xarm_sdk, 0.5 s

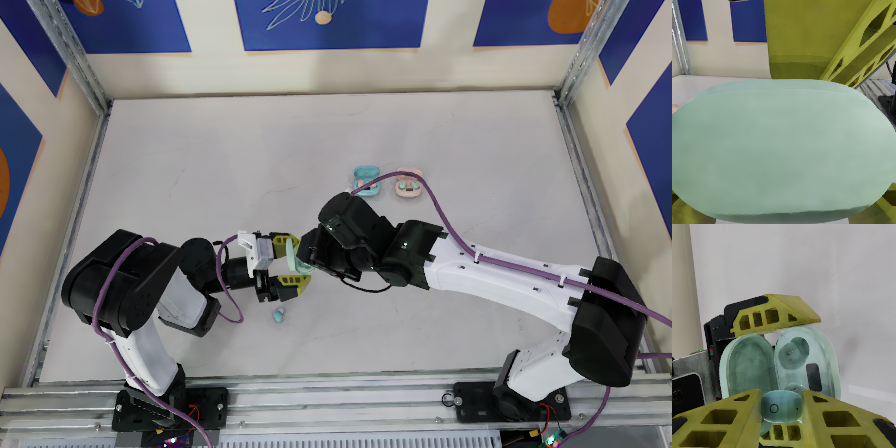R 219 48 181, 36 61 -71, -7 -74 -67, 20. L 226 63 132, 16 -99 -1, -99 -16 1, 58. Camera -179 -1 959, 51 0 -86, -2 -100 -2
right.set_servo_cartesian([218.9, 48.3, 180.9, -136.4, -13.2, -17.5])
right.set_gripper_position(182)
left.set_servo_cartesian([226.1, 63.2, 131.5, 143.7, -89.1, -44.6])
left.set_gripper_position(529)

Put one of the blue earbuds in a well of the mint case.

right.set_servo_cartesian([215.3, 46.7, 173.3, -137.4, -12.9, -17.3])
right.set_gripper_position(158)
left.set_servo_cartesian([226.2, 63.2, 131.7, 146.3, -89.2, -47.2])
left.set_gripper_position(449)
